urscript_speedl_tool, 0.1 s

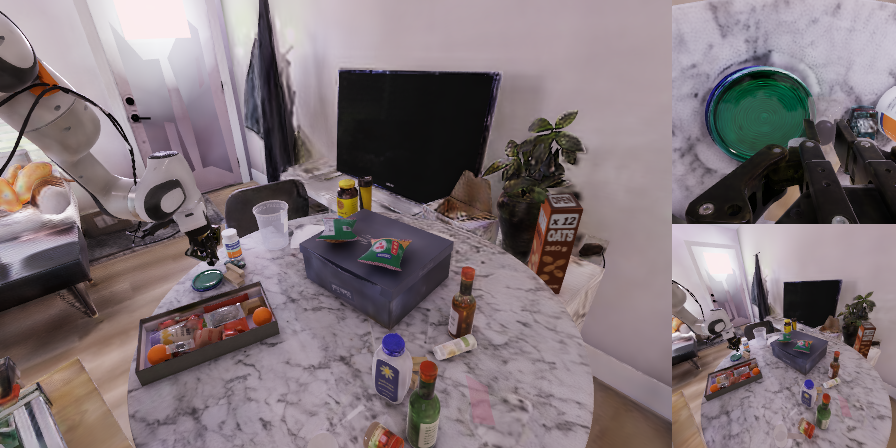R -403 536 816, 5 99 15, 33 -16 93, 18. Camera 588, -3 47 88, 100 6 0

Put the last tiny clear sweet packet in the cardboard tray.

speedl(in_tool([-0.141, -0.071, -0.149, 0.10, 0.13, -1.04]), a=5)
rq_move(255)
